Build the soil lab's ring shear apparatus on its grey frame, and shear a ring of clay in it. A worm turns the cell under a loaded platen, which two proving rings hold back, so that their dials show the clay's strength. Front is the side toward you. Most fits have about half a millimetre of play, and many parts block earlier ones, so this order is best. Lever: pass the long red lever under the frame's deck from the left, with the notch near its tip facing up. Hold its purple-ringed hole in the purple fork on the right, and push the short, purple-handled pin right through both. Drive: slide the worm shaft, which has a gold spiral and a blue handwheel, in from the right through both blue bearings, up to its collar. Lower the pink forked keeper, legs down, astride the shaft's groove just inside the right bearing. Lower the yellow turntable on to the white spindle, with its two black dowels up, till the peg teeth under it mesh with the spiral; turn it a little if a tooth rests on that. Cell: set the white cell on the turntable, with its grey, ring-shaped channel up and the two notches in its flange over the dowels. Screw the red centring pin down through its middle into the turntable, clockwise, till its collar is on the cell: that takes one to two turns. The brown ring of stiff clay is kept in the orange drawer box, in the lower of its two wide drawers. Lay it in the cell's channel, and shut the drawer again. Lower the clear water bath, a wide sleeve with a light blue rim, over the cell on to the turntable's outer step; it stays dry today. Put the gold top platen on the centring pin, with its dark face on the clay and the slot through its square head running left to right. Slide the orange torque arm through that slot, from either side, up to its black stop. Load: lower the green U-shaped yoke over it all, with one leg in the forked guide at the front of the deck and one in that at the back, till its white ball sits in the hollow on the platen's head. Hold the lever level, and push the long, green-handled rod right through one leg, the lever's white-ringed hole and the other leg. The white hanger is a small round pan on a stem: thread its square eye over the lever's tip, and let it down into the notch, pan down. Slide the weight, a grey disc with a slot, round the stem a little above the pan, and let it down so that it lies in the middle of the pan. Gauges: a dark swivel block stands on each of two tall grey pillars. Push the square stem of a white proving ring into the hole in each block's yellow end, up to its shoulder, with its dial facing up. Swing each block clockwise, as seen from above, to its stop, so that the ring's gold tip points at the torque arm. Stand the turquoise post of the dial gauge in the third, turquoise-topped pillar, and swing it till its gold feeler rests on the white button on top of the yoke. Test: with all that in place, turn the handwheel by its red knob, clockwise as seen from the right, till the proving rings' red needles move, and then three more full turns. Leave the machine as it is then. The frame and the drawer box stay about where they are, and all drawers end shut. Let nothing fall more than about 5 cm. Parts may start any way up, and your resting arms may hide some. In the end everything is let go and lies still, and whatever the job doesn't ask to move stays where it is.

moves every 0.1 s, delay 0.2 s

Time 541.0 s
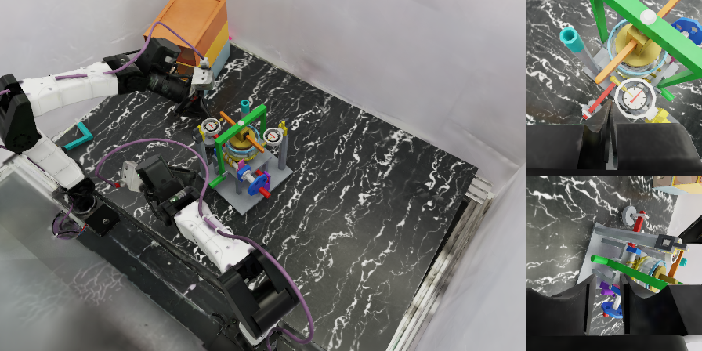C558 R455733393480565573524431568030 L469728436582557496494501400000

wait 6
L496501504
L494501510
L492494513
L491488514
L490484514500500501514
L489484512501500502505
L481497510500497506506
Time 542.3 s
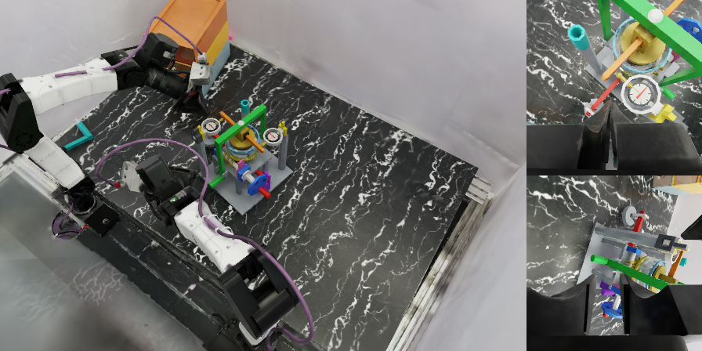C558 R455733393480565573524431568030 L468726439582557495495500400000

L474508510499495509500
L458522514498489514507
L444530518499485518506
L429537521499481523510
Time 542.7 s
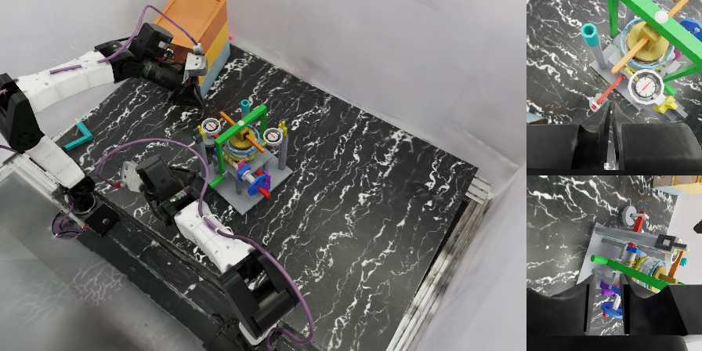C558 R455733393480565573524431568030 L464724442581559497497498400004

L419542519499479527506
L414543517498479529511
L411544515497480530507
L409543512496481531511
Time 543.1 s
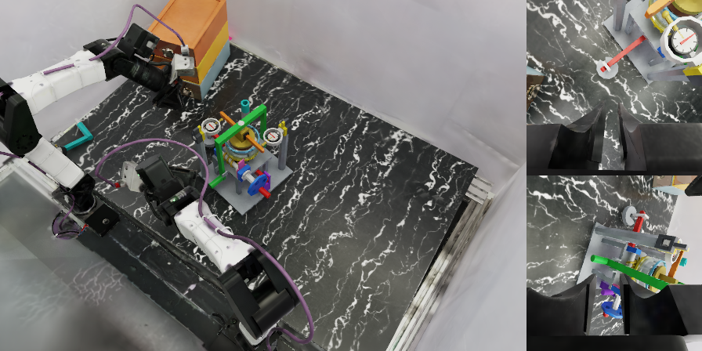C558 R455733393480565573524431568030 L447732448569572509516496401014

L408541509495482532507
L408538505493483532511
L407537502491484533507
L405537498488485533509
